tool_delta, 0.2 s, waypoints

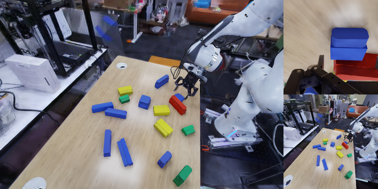R 287 643 627, -40 86 -30, 62 2 -78, 87. Camera 693, 4 72 69, 100 -5 0

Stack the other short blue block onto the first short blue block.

R509499518497504499500
